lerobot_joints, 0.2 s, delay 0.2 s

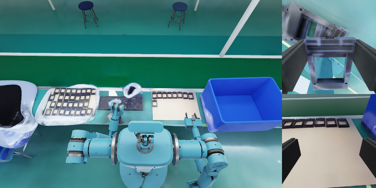R joints 70 -90 77 116 -30 -30 -152, 385 -429 109, 93 -2 -36, -2 -100 -1, 72. L joints -95 -115 120 -118 26 132 -60, 352 256 48, 0 0 -100, 70 -72 0, 51. Camera -166 12 1403, 51 2 -86, 2 -100 -1
{"right_j1.pos": 69.9, "right_j2.pos": -90.0, "right_j3.pos": 76.6, "right_j4.pos": 115.9, "right_j5.pos": -29.7, "right_j6.pos": -30.2, "right_j7.pos": -152.2, "right_grip.pos": 100, "left_j1.pos": -94.9, "left_j2.pos": -115.0, "left_j3.pos": 120.1, "left_j4.pos": -118.0, "left_j5.pos": 25.9, "left_j6.pos": 132.3, "left_j7.pos": -60.1, "left_grip.pos": 71}

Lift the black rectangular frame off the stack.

{"right_j1.pos": 69.9, "right_j2.pos": -90.0, "right_j3.pos": 76.6, "right_j4.pos": 115.9, "right_j5.pos": -29.7, "right_j6.pos": -30.2, "right_j7.pos": -152.2, "right_grip.pos": 100, "left_j1.pos": -94.9, "left_j2.pos": -114.6, "left_j3.pos": 120.6, "left_j4.pos": -118.0, "left_j5.pos": 25.5, "left_j6.pos": 132.4, "left_j7.pos": -62.8, "left_grip.pos": 56}
